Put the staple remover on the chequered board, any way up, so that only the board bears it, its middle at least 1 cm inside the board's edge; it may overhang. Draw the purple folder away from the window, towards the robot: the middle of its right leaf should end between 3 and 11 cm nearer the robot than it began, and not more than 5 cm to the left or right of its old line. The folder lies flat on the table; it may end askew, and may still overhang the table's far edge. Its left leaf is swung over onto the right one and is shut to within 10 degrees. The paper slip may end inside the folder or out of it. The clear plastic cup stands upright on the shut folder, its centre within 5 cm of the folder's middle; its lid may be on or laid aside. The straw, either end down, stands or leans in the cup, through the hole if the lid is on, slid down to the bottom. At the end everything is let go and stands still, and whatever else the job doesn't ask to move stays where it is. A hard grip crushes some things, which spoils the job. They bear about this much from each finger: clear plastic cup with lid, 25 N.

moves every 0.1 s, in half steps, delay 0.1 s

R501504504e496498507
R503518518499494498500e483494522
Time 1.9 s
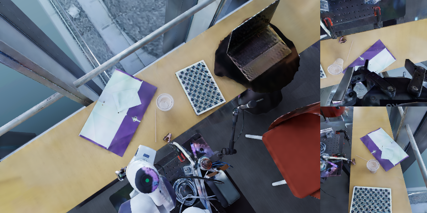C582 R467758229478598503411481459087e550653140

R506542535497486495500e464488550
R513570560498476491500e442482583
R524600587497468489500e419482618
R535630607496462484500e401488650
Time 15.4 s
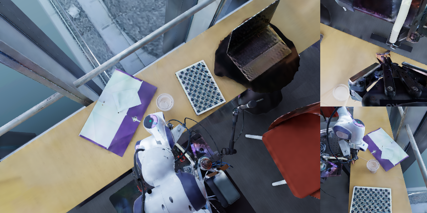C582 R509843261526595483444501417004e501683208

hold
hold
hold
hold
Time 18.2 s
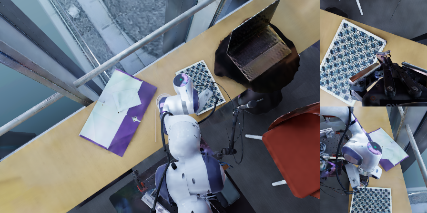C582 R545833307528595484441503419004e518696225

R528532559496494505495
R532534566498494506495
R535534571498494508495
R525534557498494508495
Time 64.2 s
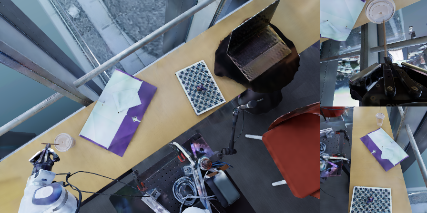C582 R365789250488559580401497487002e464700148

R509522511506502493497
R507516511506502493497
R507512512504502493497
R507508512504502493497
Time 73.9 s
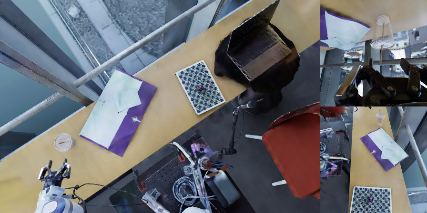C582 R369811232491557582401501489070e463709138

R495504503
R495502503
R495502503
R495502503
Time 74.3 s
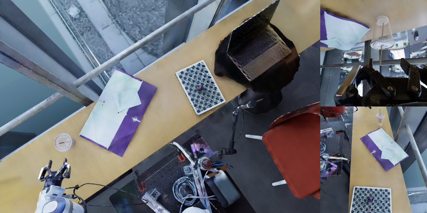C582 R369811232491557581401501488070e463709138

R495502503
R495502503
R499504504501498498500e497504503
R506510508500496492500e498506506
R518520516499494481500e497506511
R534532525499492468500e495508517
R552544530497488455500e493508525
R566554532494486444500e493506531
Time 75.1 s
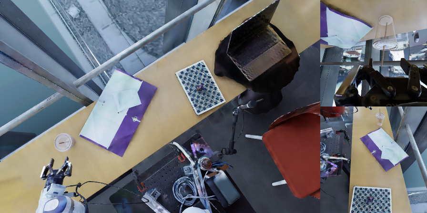C582 R373815236494558581402513484070e462711140

R578558534492484435500e493504536
R588560533490482428500e493504538
R593560530487482425500e494502540
R598560527484480422500e494502540
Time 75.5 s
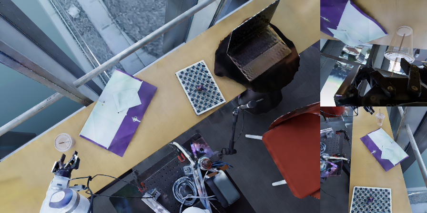C582 R383822242504560580411539475070e461712144

R599560524482478421500e496502541
R599558519478478420500e496502541
R598554513477478424500e496502541
R593548509476480428500e497502537
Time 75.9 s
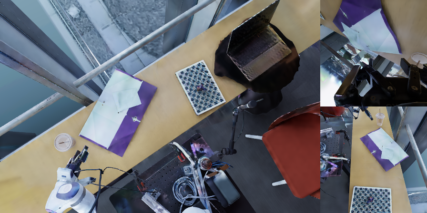C582 R397831247518562576434565462070e460713150

R586542505474482434500e498500535
R577536500474482440500e499500531
R568530497476486449500e500500527
R556524494479490458500e499498523
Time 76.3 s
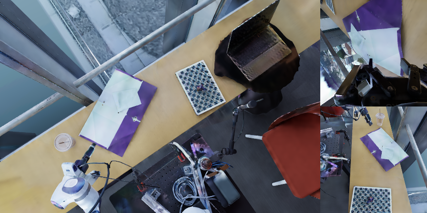C582 R408838249528563572462576448070e460714155

R542516492484494468500e501498517
R528508490490498478500e501498511
R520502489492502485500
R516500490495502490500
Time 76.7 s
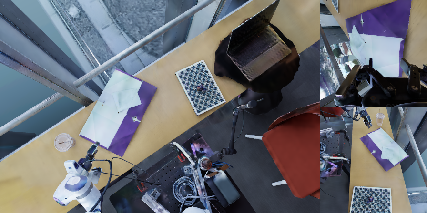C582 R411839249531564571469577444070e460714156

R514500489495502490500
R513498491494504492500
R511498491495504494500
R504498493495504496500
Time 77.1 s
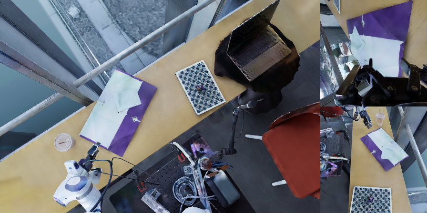C582 R412840248533563570471577444070e460714156

R499496496
R499496498
hold
hold
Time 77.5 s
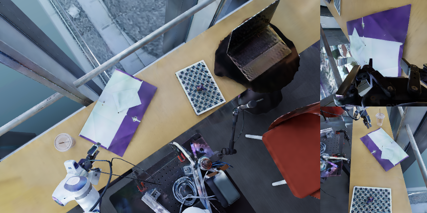C582 R412839248535564568471577443070e460713157

hold
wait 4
R503520505502500501509
R503536509502498501509
R503542511502498501507
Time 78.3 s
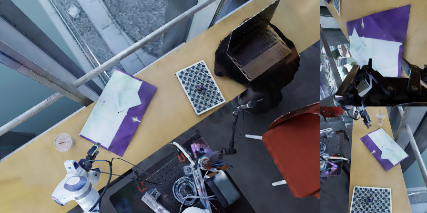C582 R413841248536564568472577442079e460714158

R498548512
R492548514
R488546513
R486536512502498507500
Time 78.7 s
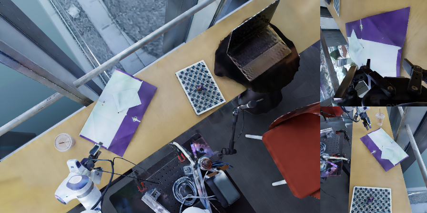C582 R415845248537564568473577442079e459717158

R484534512502498507500
R484532510502498507500
R484530510502498507500
R485530508502498507500
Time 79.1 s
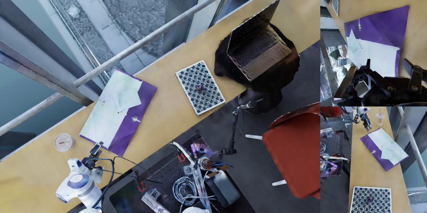C582 R415847249537563568473577442079e459719159

R486530506502498507500
R486530506502498507500
R486528506502498507500
R486526506502500509500
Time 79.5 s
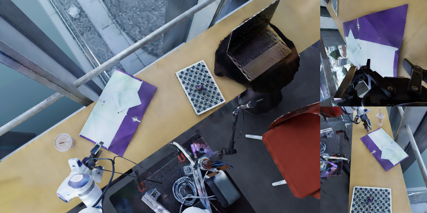C582 R415849249537563568474577442079e458721159

R486522506502500509500
R486518506502500509500
R486516506502498507500
R488516507502498507500
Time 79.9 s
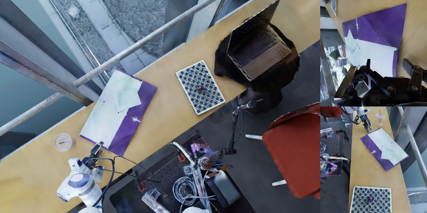C582 R415850249537564568473577442079e458722159

R490516505502498507500
R494512507
R496504505
R496502505
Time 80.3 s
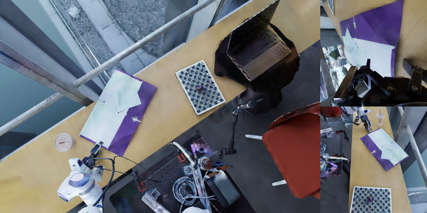C582 R413852249535565568471576442079e458723160

R498502506
R499502504
hold
hold
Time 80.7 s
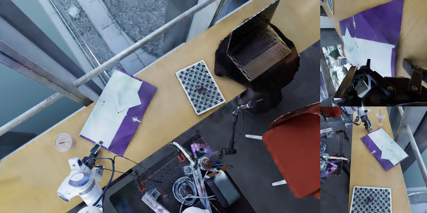C582 R413852250534565568471576442079e458723160

hold
hold
R502498501
R504494501
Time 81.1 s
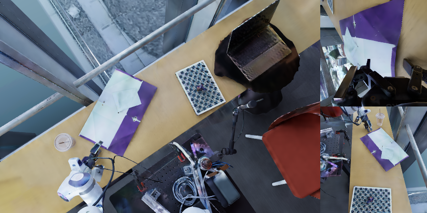C582 R413852250534564568471576442079e458723160

R508494509
R510494516
R515494521
R518494524
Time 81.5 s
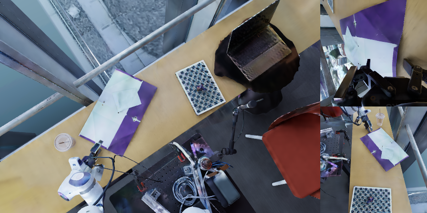C582 R413851252534564569471577443079e458724160

R520494525
R520494523
R520484518
R519472512
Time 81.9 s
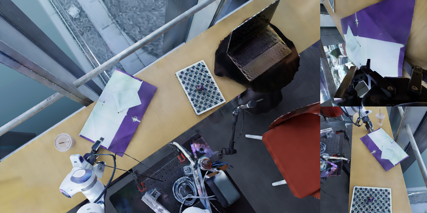C582 R415851256533564570471577443079e458724161

R519452512
R519434512
R518416510497502497492
R520406504495502496492
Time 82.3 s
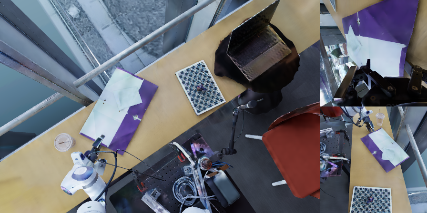C582 R416848260533563571470578445077e458722162

R519400499495502496480
R522400496493500496486
R526402495493500494475
R528404496492500493485
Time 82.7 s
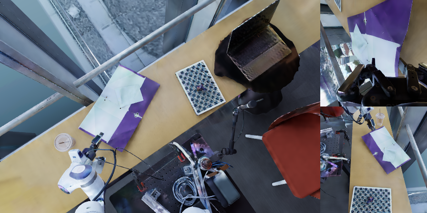C582 R416838263533563571469578445057e460715163

R532410499489500495472
R534414504487500496482
R534422506487500496475
R534430506489498497486
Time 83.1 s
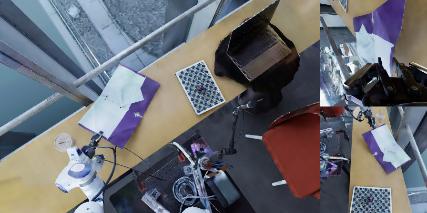C582 R418829266533563570469577445029e462708163

R532440505489498497477
R530448503489498497487
R525460495489498497484
R520468489490498497492
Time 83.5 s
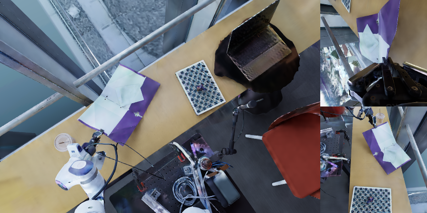C582 R420823269533564569469576444004e463704164

R517474486490498497494
R515476486490498497500
R515476486491500495500
R515474486493500496500
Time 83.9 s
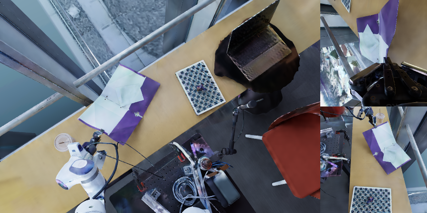C582 R420823269533565569469576443002e464702164

R512476487492500498497
R508478488
R503484489
R500494492
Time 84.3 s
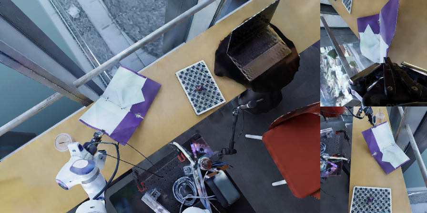C582 R422820268533567567470575440002e465699164

R504500474
R507504454
R513500437
R517492424500502500497
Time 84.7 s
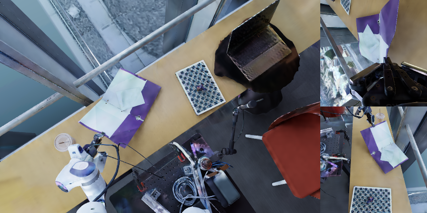C582 R422821263532568565471573438002e467695163

R529474440491504508497
R539456460481506513497
R555442498471506521497
R561436525462504524497
